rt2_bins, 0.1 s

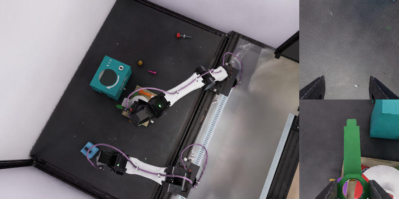R 364 116 162, 62 8 -78, 13 -99 0, 28. L 330 380 86, 23 13 -97, 50 -87 0, 42. Camera 192 275 1369, 9 -20 -98, -90 -43 0

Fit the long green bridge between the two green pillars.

0 127 136 129 130 127 133 255 128 128 128 128 128 128 131
